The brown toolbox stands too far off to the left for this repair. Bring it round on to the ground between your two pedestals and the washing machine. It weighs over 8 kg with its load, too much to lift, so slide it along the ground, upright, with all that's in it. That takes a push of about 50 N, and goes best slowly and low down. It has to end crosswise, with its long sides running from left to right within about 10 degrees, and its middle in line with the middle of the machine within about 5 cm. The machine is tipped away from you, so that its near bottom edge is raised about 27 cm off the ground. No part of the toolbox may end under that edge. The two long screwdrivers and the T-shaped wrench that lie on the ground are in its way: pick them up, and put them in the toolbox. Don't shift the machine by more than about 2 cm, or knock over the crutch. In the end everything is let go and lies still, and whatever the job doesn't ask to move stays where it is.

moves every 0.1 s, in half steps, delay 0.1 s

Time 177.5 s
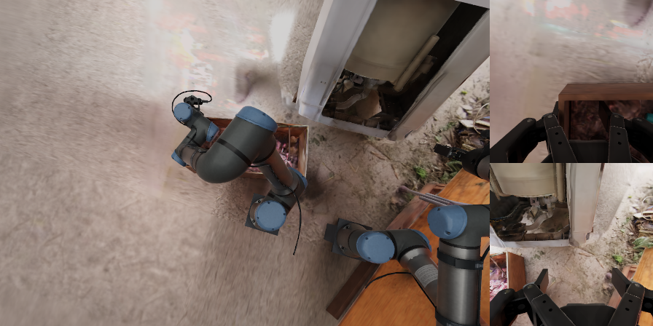C580 R669701296515588546596498472087 L441817360502598520600500491055

L490506497
L489504501
L492502500
hold
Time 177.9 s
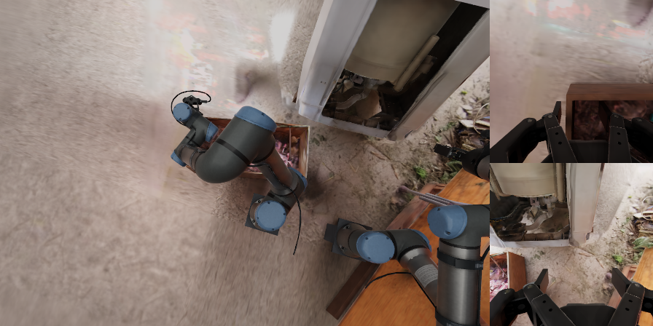C580 R669701296515588546596498472087 L440818360502598520600500492054

L510496501
L523492500501502498500
L531490500
L531488500500504500500
L500500500500500500500
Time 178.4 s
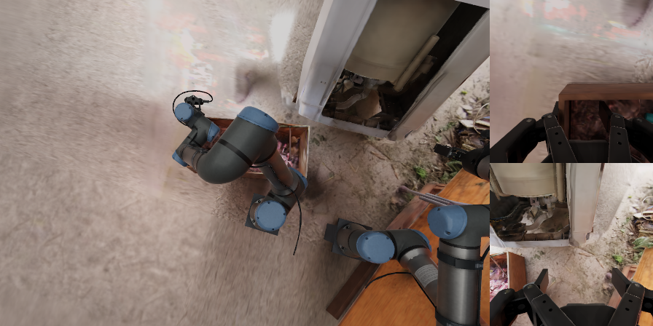C580 R669701296515588546596498472087 L442817360502598520600499491055

L500500500
L487510503
L481508501
L490504499
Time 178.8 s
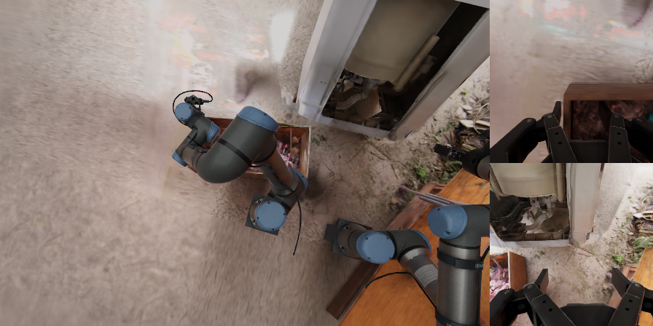C580 R669701296515588546596498472087 L442817360502598521600500491055

L502500499
L521492500500502500500
L529490500
L529488502500504500500
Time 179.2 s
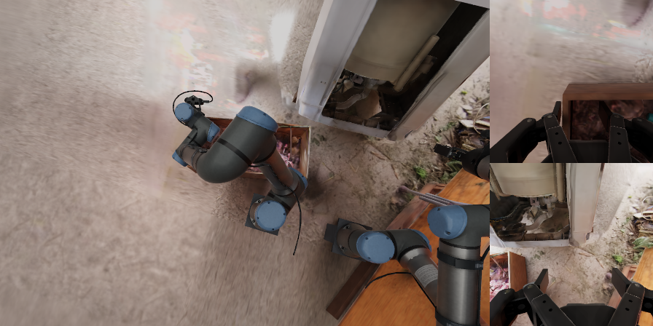C580 R669701296515588546596498472087 L443817360503598520600499490055

L531490500
L500500500500500500500
L500500500
L494502498
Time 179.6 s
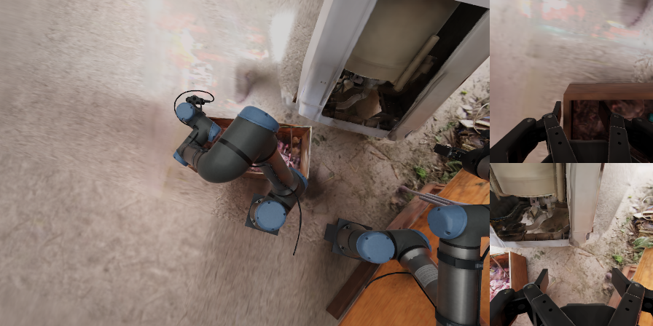C580 R669701296515588546596498472087 L443817360502598520600500490054

L498494499
L492500500
hold
L512496501
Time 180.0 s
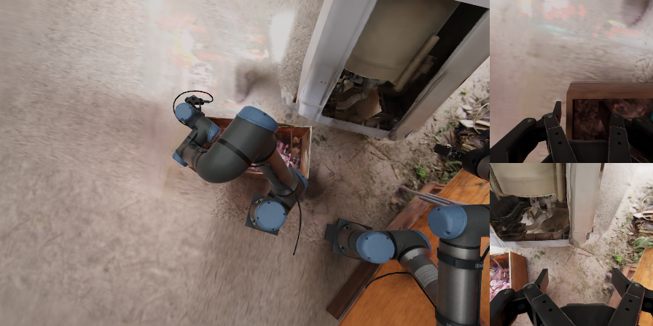C580 R669701296515588546596498472087 L443818360503598520600499490054

L522492502
L531488502499502502500
L529488502
L535488501500504500500
L500500500500500500500
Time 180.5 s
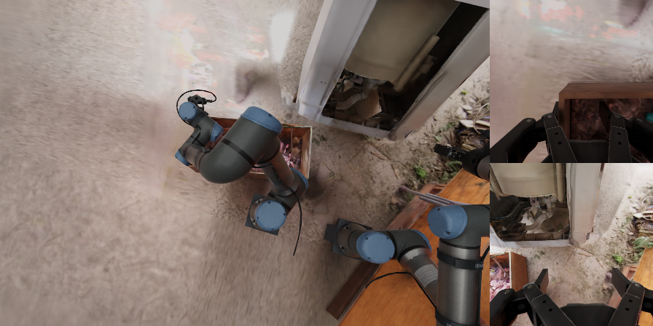C580 R669701296515588546596498472087 L445817360501598520599501490055

L500500500
L488508499
L494502500
hold
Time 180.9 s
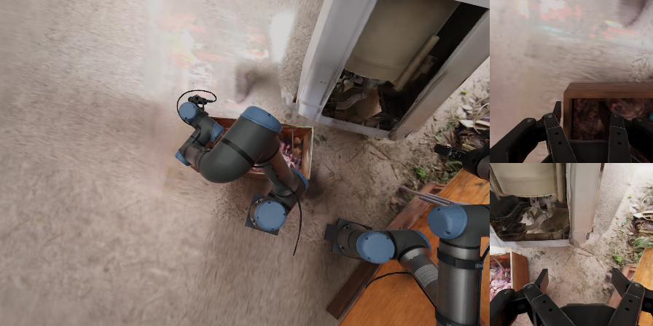C580 R669701296515588546596498472087 L446817360501598520599501490054

L510498503501502498500
L519496505
L528492504
L529488500500502500500
L500500500500500500500
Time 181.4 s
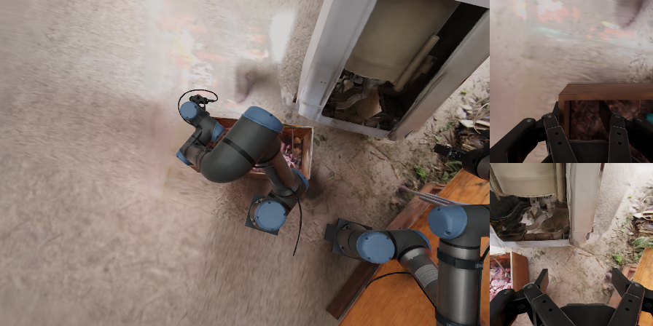C580 R669701296515588546596498472087 L447817361502598520599500489055

L500500500
hold
L495502503
hold
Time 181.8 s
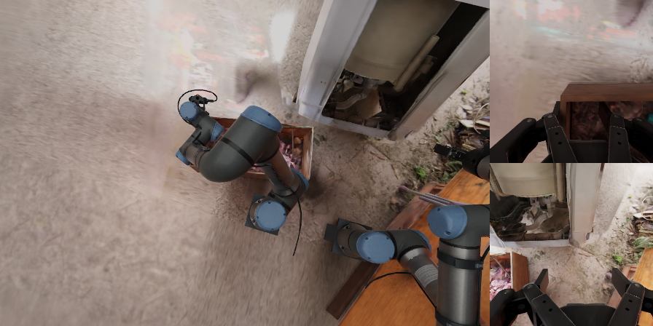C580 R669701296515588546596498472087 L447818361502598520599500489055

L508494500
L519488499501502498500
L530486498
L500500500500500500500
L500500500
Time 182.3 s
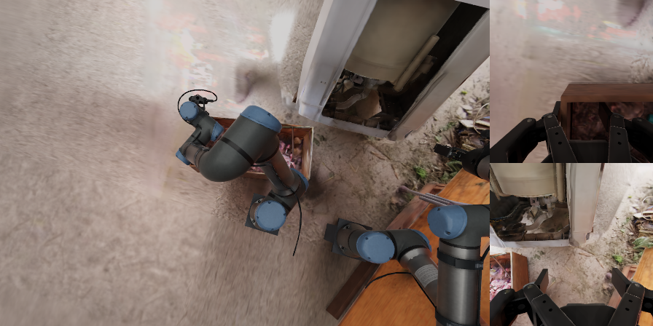C580 R669701296515588546596498472087 L447818361502598520599500489055

hold
L495504503
hold
hold
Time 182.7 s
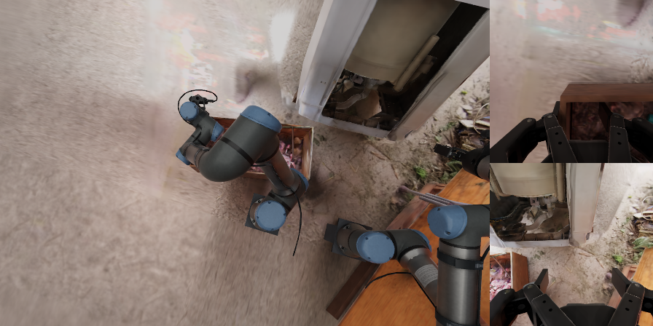C580 R669701296515588546596498472087 L447818361502598520599500489055

L507492498
L515486498
L524484496501502498500
L530488498
L500500500500500500500
L500500500
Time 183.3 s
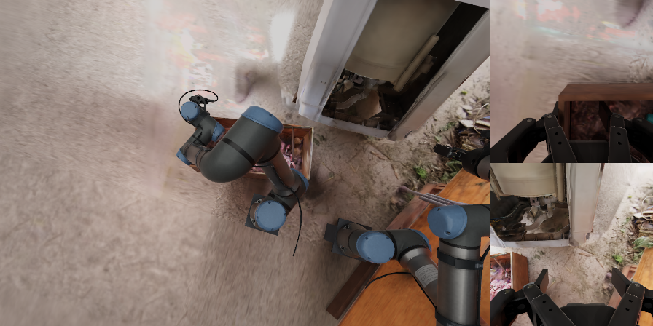C580 R669701296515588546596498472087 L448816361502598520599501489055

L485514502
L481510501
L489504501
L504500501501502498500
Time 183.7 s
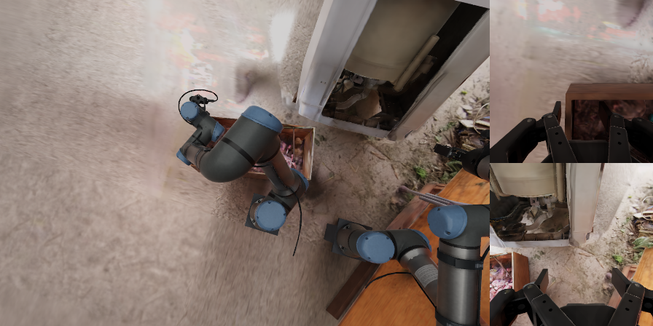C580 R669701296515588546596498472087 L447817361501598520599501489055

L523496500
L532492496
L530490496500502500500
L530490496
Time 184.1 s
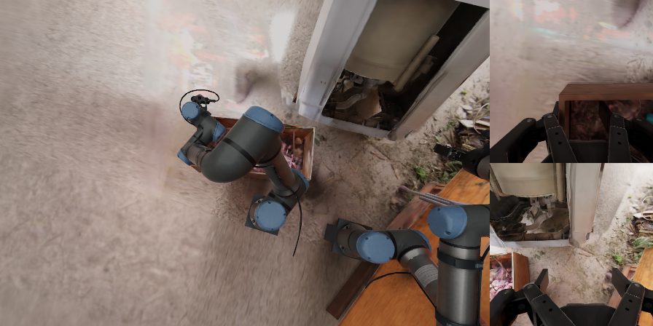C580 R669701296515588546596498472087 L449817361502598520599500489055

L500500500500500500500
L500500500
L481510503
L489502501
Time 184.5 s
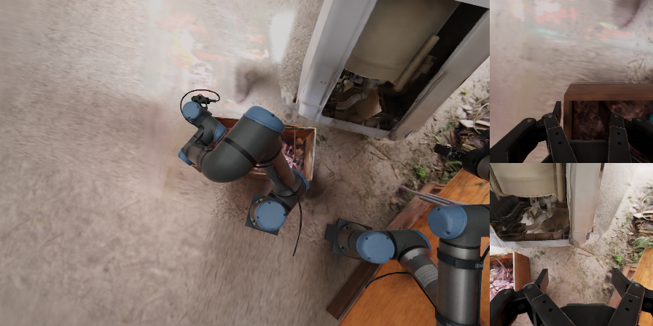C580 R669701296515588546596498472087 L449817361502598521599501488054

L494502500
hold
L513500497
L524498496499502498500
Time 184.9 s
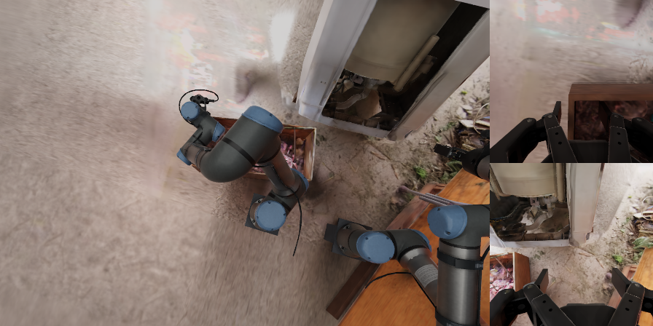C580 R669701296515588546596498472087 L448817361502598520599501489054

L532494496
L532490496
L534490497501502498500
L500500500500500500500
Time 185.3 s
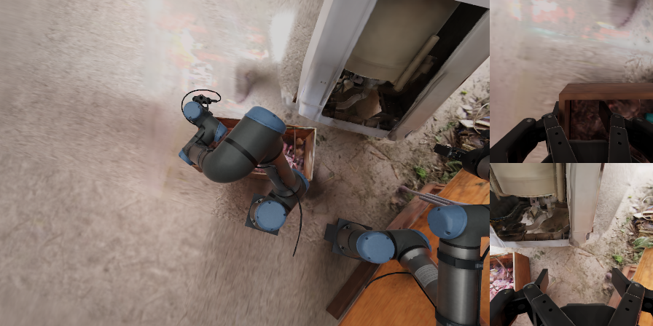C580 R669701296515588546596498472087 L451817361502598520599500488055

L500500500
L485508500
L489506501
L494504500
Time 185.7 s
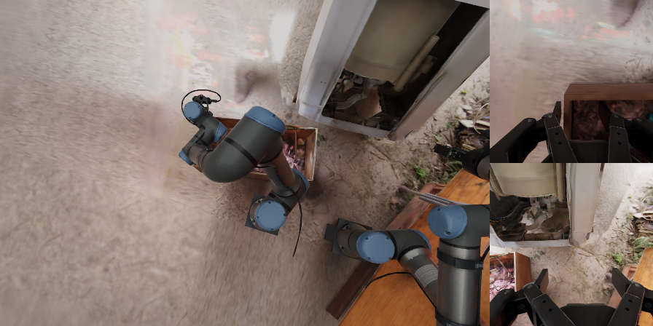C580 R669701296515588546596498472087 L451817361502598520599500488054

L513500497
L524496496501502498500
L532492496
L530490498
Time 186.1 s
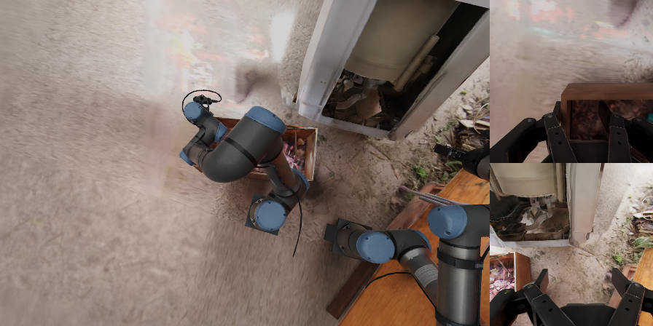C580 R669701296515588546596498472087 L452817361503598520599500488055

L534492497
L500500500500500500500
L500500500
L487508501
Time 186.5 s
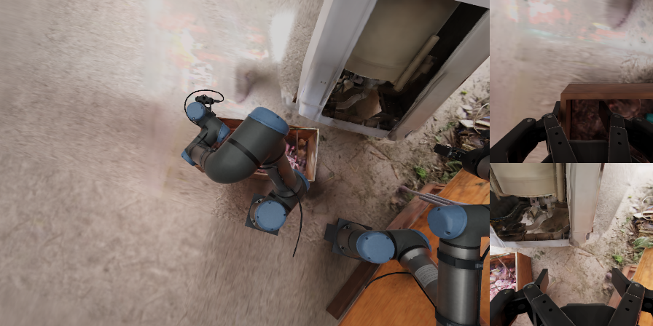C580 R669701296515588546596498472087 L454816361502598521599501488054

L494504500
hold
hold
hold
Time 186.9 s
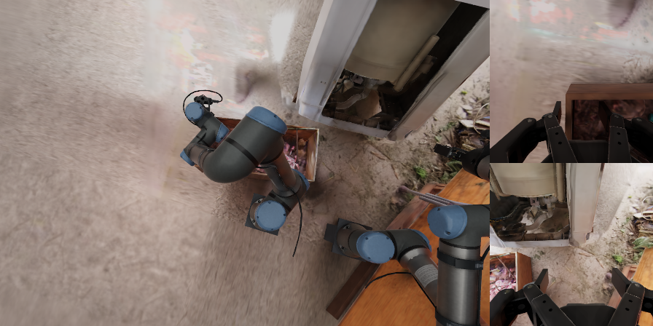C580 R669701296515588546596498472087 L452817361502598521599501488054

hold
L511498499499502498500
L521498500
L530494498
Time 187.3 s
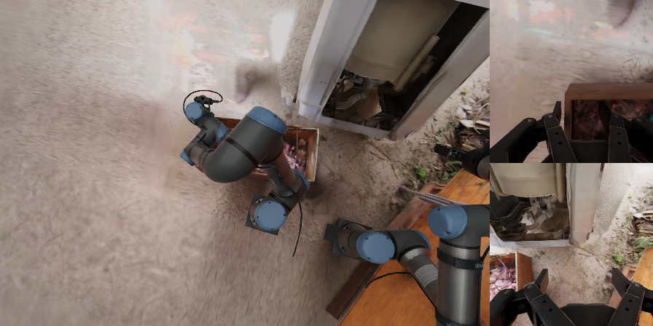C580 R669701296515588546596498472087 L453817361503598520599500487054

L532490498
L500500500
L500500500
L501498502
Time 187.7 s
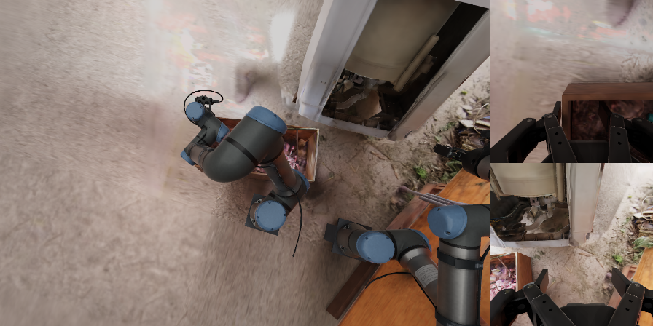C580 R669701296515588546596498472087 L454818361503598520599499487055

L495502503
hold
L509494498
L518490497
L528486497
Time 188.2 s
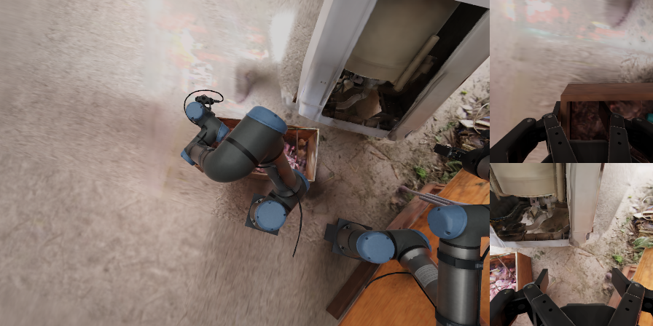C580 R669701296515588546596498472087 L454817361503598520599499487055

L500500500
L500500500
L489510503
L491506502
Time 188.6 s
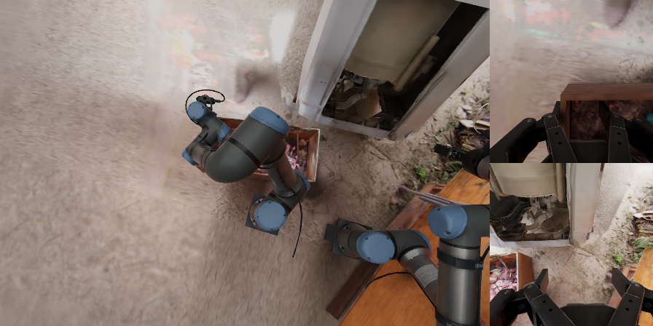C580 R669701296515588546596498472087 L455817361503598520599500487055

hold
L510496501
L519492499
L530488498
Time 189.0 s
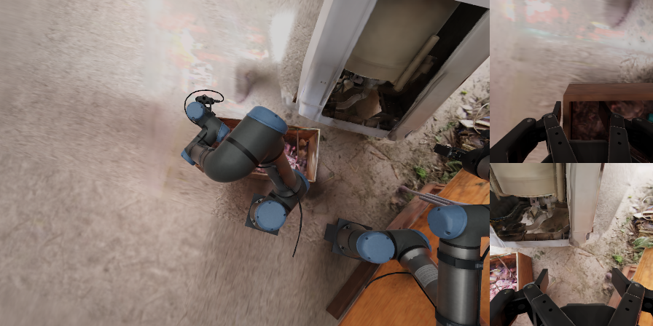C580 R669701296515588546596498472087 L455817361503598520599499487055

L528488495
L500500500
L500500500
L482510503
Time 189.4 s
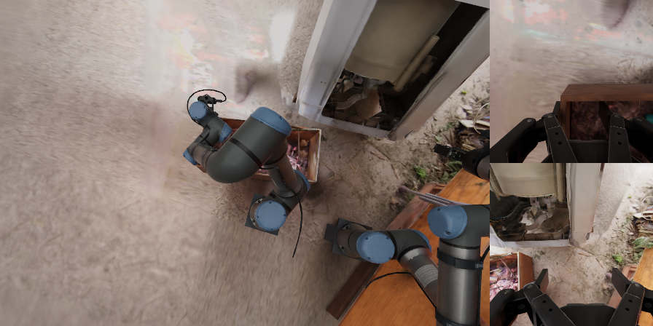C580 R669701296515588546596498472087 L456817361503598520599500487055

L494500500
L491500502
hold
L509496496
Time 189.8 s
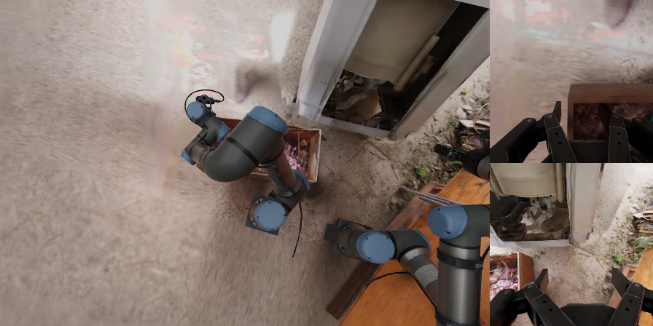C580 R669701296515588546596498472087 L455818361503598520599499487054

L519494491
L529490491
L530488496
L531488500501502502500
L500500500500500500500
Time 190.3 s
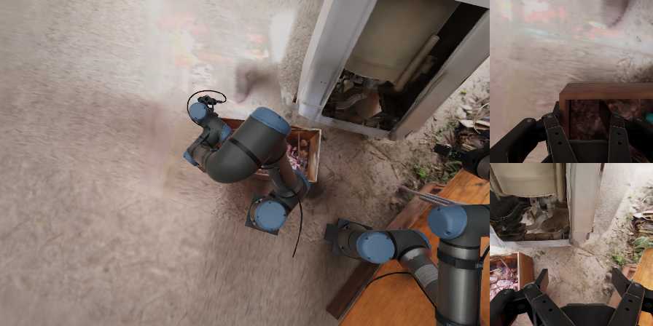C580 R669701296515588546596498472087 L457817360503598520599500487055

L500500500
L492504498
L489504501
L492502500
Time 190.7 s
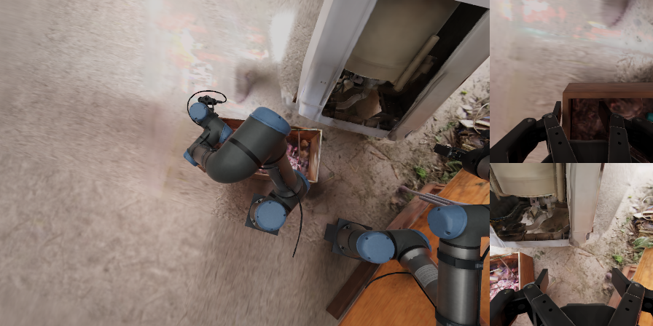C580 R669701296515588546596498472087 L457817360503598520599500487054

L510498501
L522496504502502501500
L531492502
L529490500
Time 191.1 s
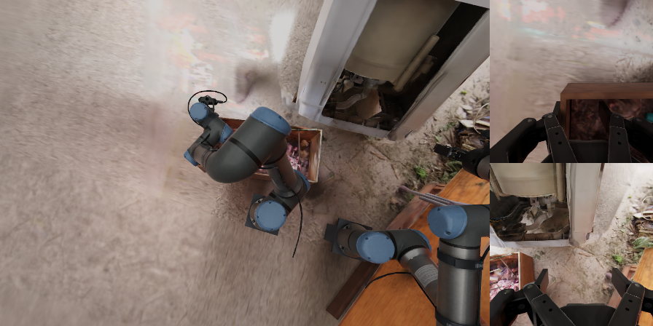C580 R669701296515588546596498472087 L458817360503598520599499487054

L500500500
L500500500
hold
L495502503
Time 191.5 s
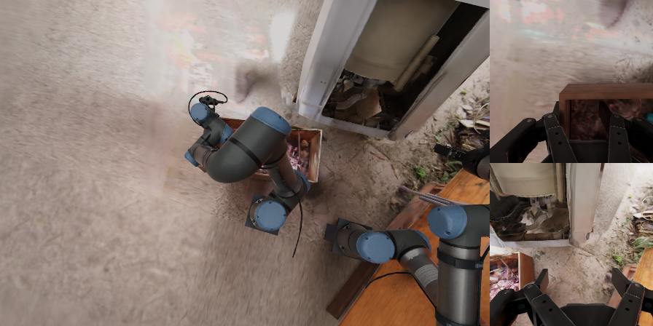C580 R669701296515588546596498472087 L458817360503598521599500486055

hold
L508494500
L519490499
L528488497
L532488496
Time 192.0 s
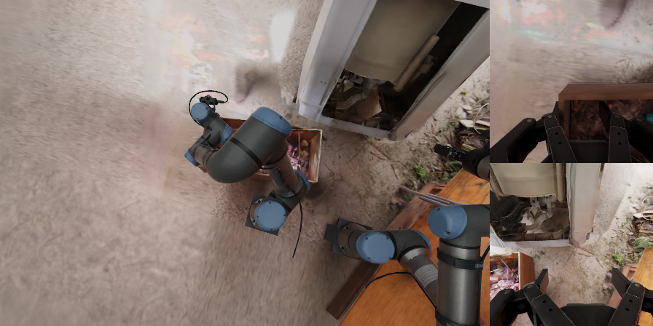C580 R669701296515588546596498472087 L459817360502598521599500487055

L500500500
L500500500
L490506499
L489504503
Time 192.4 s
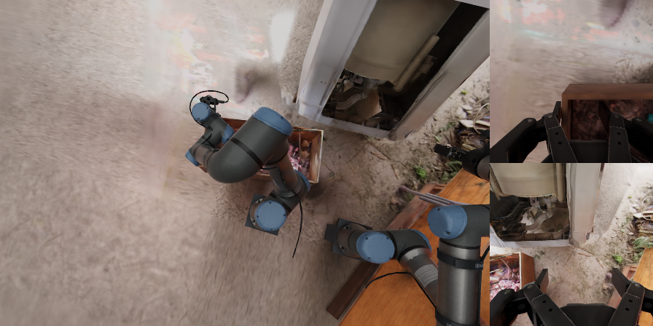C580 R669701296515588546596498472087 L459817360502598521599500487054

L494502500
L513498499
L523496500
L532492498
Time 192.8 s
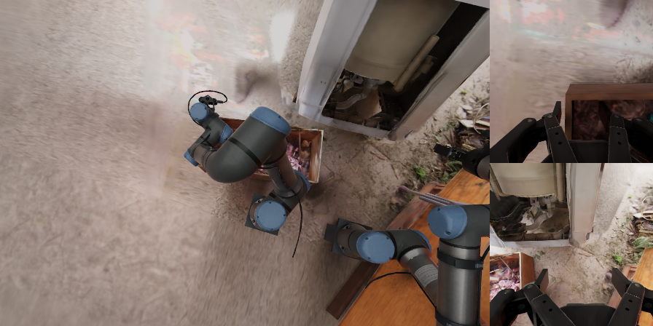C580 R669701296515588546596498472087 L459817360503598521599500486054

L530488498
L535488495500502500500
L500500500500500500500
L500500500
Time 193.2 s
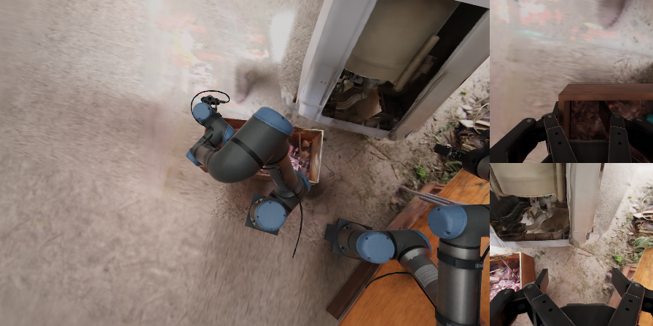C580 R669701296515588546596498472087 L460817360502598521599501487055

L492506498
L487506503
L494502500
hold
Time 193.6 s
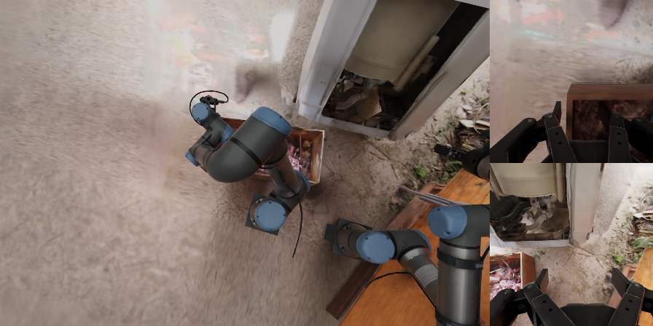C580 R669701296515588546596498472087 L459817360502598521599500487054

L513496499
L523494500498502499500
L532490498
L530490496
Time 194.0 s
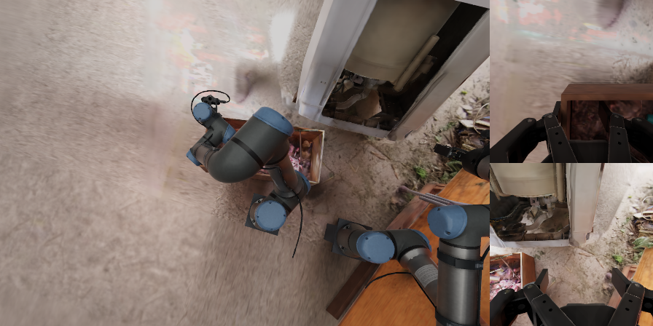C580 R669701296515588546596498472087 L461817360503598520599500486055

L500500500
L500500500
hold
L495502503
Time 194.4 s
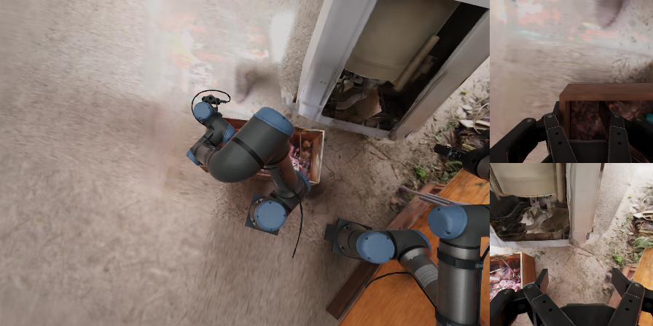C580 R669701296515588546596498472087 L461817360503598520599500486055

hold
L511496497
L522492494
L531488492
L500500500
